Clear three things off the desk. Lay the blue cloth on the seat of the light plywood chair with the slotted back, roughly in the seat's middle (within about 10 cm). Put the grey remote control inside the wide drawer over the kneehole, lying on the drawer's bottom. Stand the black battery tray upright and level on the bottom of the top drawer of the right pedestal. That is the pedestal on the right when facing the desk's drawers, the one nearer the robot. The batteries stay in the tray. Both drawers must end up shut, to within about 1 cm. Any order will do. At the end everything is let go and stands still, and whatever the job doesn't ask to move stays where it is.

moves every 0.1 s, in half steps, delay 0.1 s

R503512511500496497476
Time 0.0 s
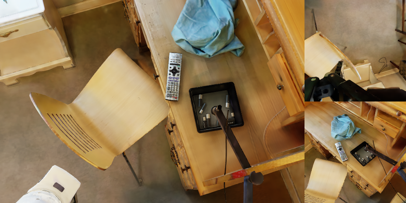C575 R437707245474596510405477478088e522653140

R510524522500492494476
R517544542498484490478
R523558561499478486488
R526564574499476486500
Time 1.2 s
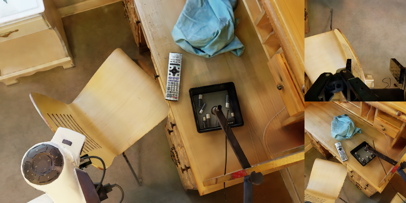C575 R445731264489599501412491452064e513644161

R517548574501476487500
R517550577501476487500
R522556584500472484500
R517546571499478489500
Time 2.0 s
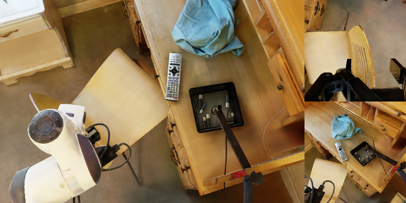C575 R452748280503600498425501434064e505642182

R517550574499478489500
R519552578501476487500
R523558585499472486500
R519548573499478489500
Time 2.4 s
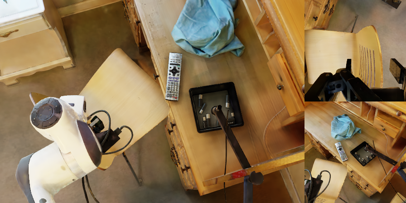C575 R455757288510600498432505427064e501644192

R516550576499478489500
R518554580501476487500
R521560585501472487500
R517550574501478490500
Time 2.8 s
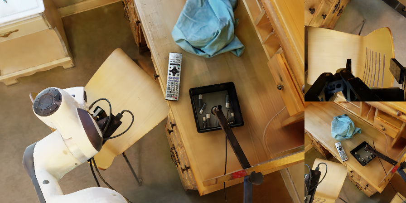C575 R458765296516599498441508420064e498647202

R519552575501476490500
R520554580501474487500
R523558585500472484500
R516548573502478489500
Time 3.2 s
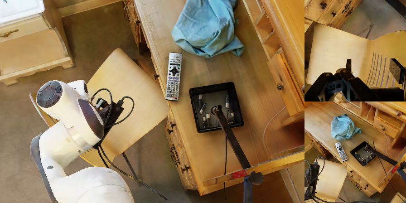C575 R461773304523597499451510413064e495651211

R516554576501478490500
R518556580499476489500
R522560587499472486500
R519550575501478490500
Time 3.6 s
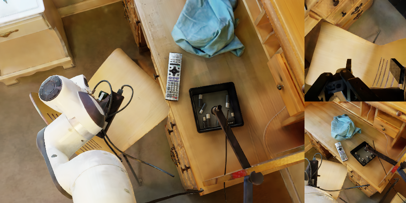C575 R464782312529596500461512409064e492656220

R517554577502478489500
R519556581501476487500
R522560587502472486500
R516550576501476490500
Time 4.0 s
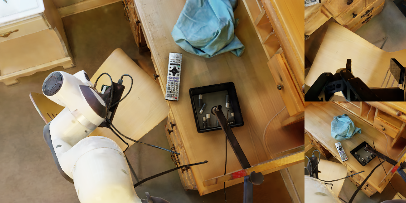C575 R468790320535594503472513405064e490663228

R516554578499476489500
R516556581501474487500
R521562588502472486500
R516552576502476489500
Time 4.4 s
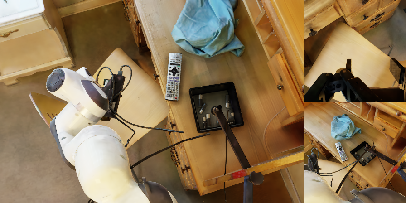C575 R471798328540592506484513402064e487670235

R515554577501476487500
R516556581502474486500
R518560588502472486500
R513550576502476489500
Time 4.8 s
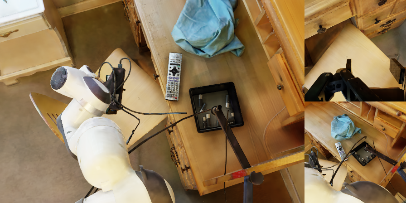C575 R474807336544589509495513401064e485679241

R513554579501476487500
R515556583502474486500
R517560590502472483500
R513550579503476487500
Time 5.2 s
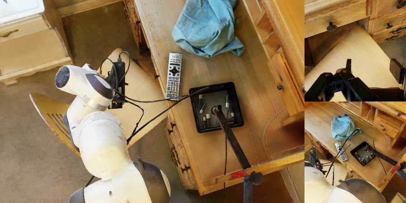C575 R477815344549586513506511401064e484688246

R513554579503476487500
R516556584502474486500
R518560591502470486500
R513548579502476489500
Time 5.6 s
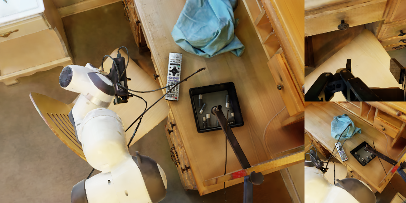C575 R481824352552583517518509402064e482699250

R520552577502478489500
R529554576504480490500
R531550576504482490500
R542550570502486494500
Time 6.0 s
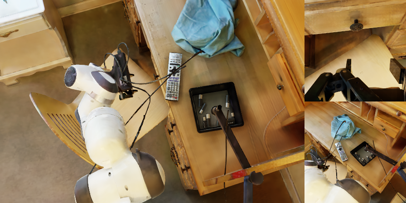C575 R485832359555581521526507404064e483710253

R548546564503488497500
R547538558504490498500
R544530553506492500500
R537522546506494500500
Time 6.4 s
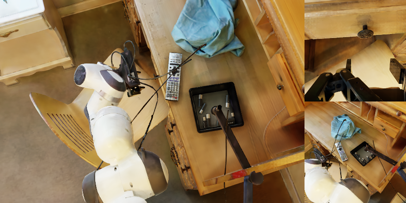C575 R492839364556580522528506404064e485719255

R529514539506494500500
R522510536504494501500
R516506533504494501500
R516504530503494500500
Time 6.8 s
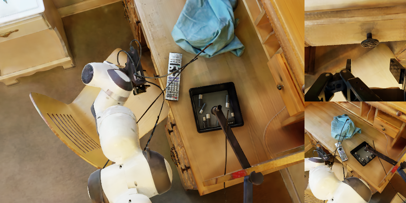C575 R496841366556580522529507404064e487722256

R517504529503494500500
R516504527503494500500
R519504527
R514504526504496501500
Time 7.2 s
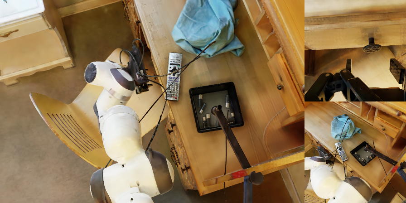C575 R498842367556580522529507405064e488724256

R508502524504496501500
R504500522504496501500
R501498520503494500500
R501498520503494500500
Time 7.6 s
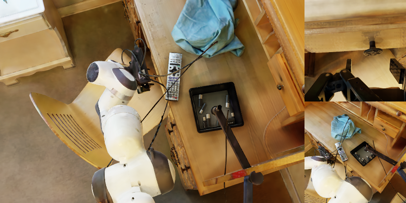C575 R500842368556580523529507404064e489725257

R501498520503494500500
R501500517
R503500511
R502500507
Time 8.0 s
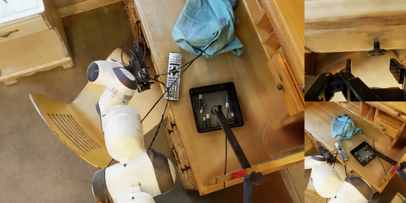C575 R500842370555580525531508405064e489726257

hold
hold
hold
hold
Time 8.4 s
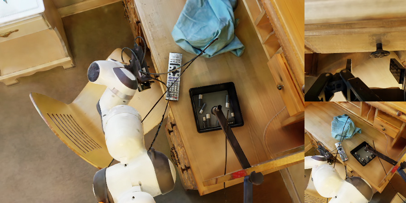C575 R500842371555579525532508405064e490726257

hold
R504500496
R508500494
R518500492
R528498487
R530498484
R531496480
R521492479499504501460
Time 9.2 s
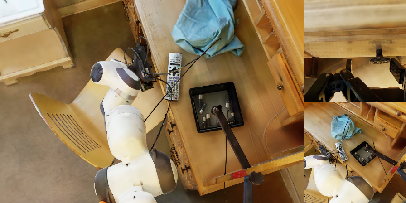C575 R504843371555579526532509406064e491726257

R512490481499504501460
R503486481499504501460
R500486482499504501460
R498484487501504501460
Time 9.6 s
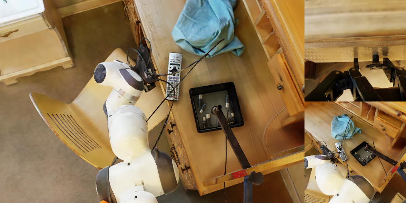C575 R506844369556579524532507405034e492726257

R496482496503502503466
R497482497503502503467
R497482497503502503467
R497482497503502503467
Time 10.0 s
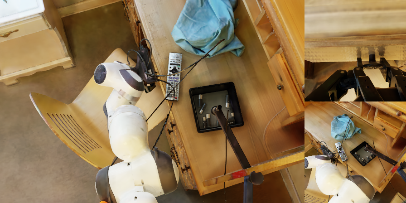C575 R506844369555580525532507406033e492724257

R497482497
R497484497
R500484497
R500484497
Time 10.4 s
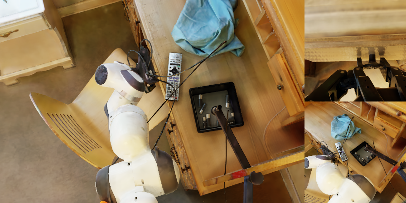C575 R505844369553580526532509406033e492723257

R491484495
R481484491
R452484482499504499490
R428484473497504503490
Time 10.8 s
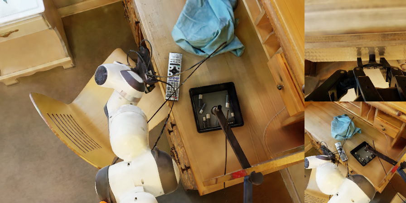C575 R504844368553581526532509406033e491723257

R426484475
R413484468495504506490
R406484467495504509490
R407484466494504510490
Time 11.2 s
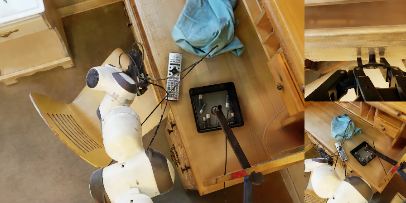C575 R493844365551582526532510406033e488720256

R403484465492504512490
R399484464492504512490
R403484465491504510490
R400484465491504510490
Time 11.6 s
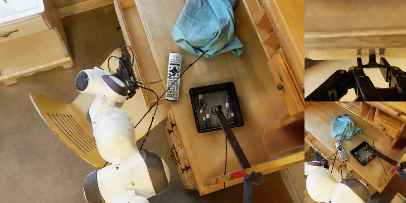C575 R480844361546585525533511406033e484718255

R399482464491504510490
R403482465491504510490
R403482465491504510490
R407482466491504510490
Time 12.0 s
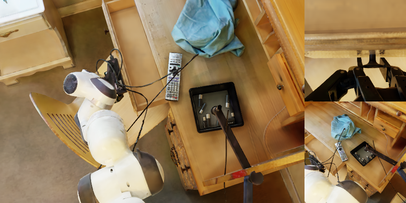C575 R467844357541588524533511406033e481717254

R416482468491504510490
R430482473492504509490
R441482477492504506490
R451482480492504506490
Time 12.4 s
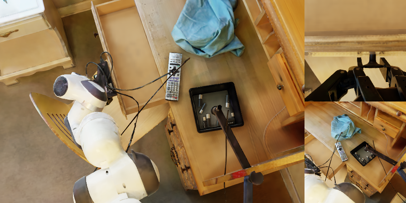C575 R457844353536590523533511406033e479716253

R458482481493504505490
R464482484492504503490
R465482485492504503490
R466482484492506503490
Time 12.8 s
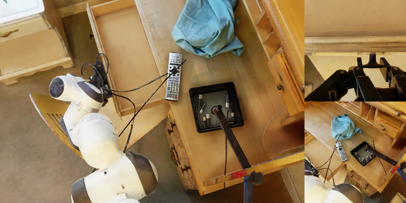C575 R453844352534591523533511406033e478716253

R468482485492506503490
R468482485493506502490
R469482486493506502490
R477482487493506502490
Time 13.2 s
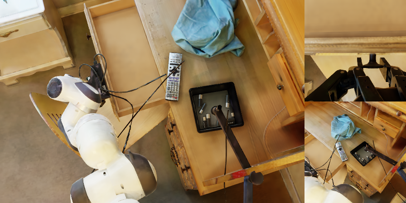C575 R450844351533592523533511406033e477716252

R481482488492506501490
R484482491493506499490
R487482491493506499490
R487482491493506499490
R487482491493506499490
R487482491493506499490
R487482491493506499490
R487482491493506499531
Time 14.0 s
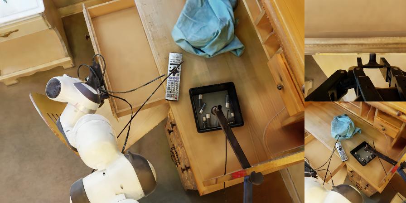C575 R449844351533592523533511406033e477716252

R487482491493506499531
R484480491493506499531
R488484487491504498525
R492484479491504498516
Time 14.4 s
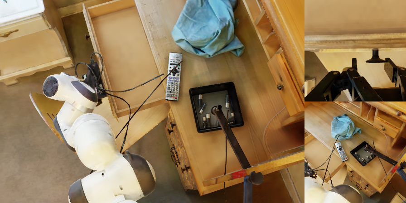C575 R446839352532592523531513406057e477714252

R496484475491504498508
R500466470492512501500
R502448467493522502500
R509436468493534505500
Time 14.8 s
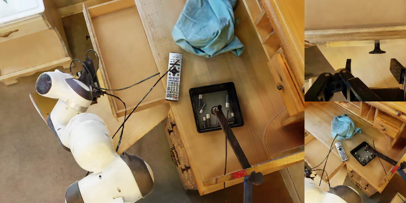C575 R443832352531592523528514405064e476709250

R514430469496542507500
R529436470496548510516
R544446472496552510516
R565458475496554510514
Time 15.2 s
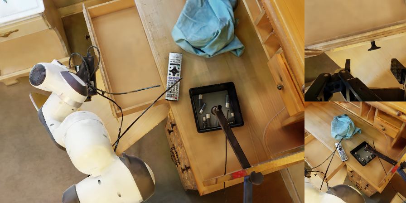C575 R443818351530594519505518402075e478700249

R580466480498554511505
R588472482498554511500
R592474483497554513500
R592478483498552514500
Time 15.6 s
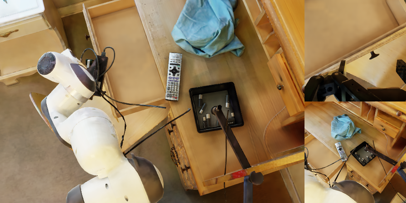C575 R453809352527595514477520405081e483692248

R592480483499552513500
R594486484499552513500
R591492487501552514500
R590496492502552515500
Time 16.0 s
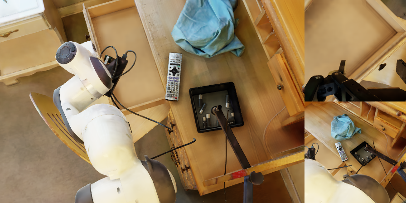C575 R466802352524597509451520415081e489685246

R590498495504552517500
R590498495504552517500
R589496496505550515500
R589500496505550515500
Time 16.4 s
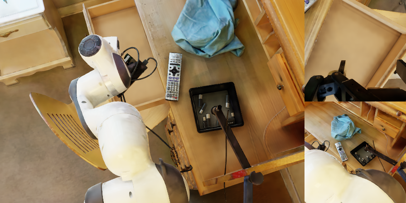C575 R479798353519598507429518432081e495680245

R588502498505550515500
R588510498504550517500
R589516499504550517500
R591522500504552517500
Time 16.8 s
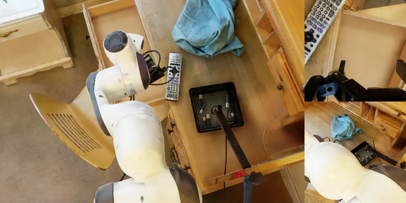C575 R492796353513599507412515454081e500677244

R591524503505552515500
R591524503505550515500
R585522503505548515500
R561522501503534511500
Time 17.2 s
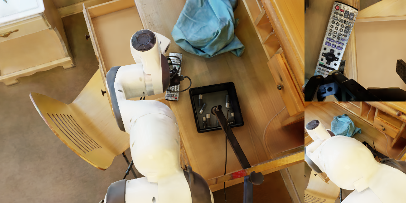C575 R506796355508599508403509480081e505676244

R552522501503530511500
R545522500502528510500
R543522500502526510500
R543522500501522508500
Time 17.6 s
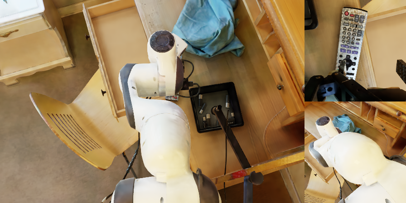C575 R514796355505599509400505495081e509676244

R537522501501518508500
R530522500500516506500
R527522500500514506500
R524524500500512506500
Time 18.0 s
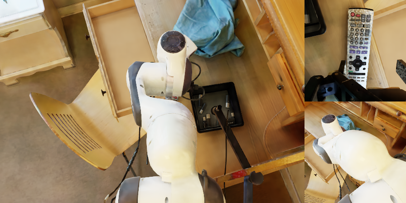C575 R518795356503599510400503505081e511676243

R523524499500512506500
R525524498500510506500
R520524499499508504500
R515522498
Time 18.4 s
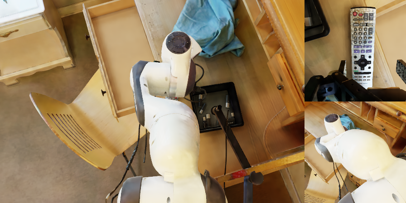C575 R521796356502599511401501510081e511676243

R510522498
R507522498
R506522500
R506524500
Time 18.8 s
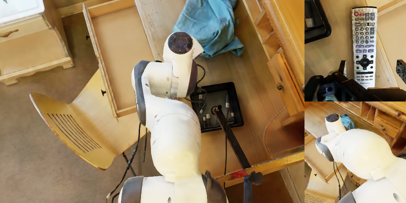C575 R521796356502599511401501512081e512676244

R506522500
R504520501
R504516504
R503512505
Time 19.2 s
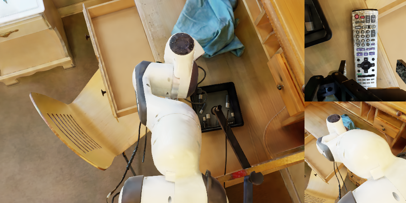C575 R522798355501600509401500513081e512676244

R501506508
R499500510
R499498510
R499498507
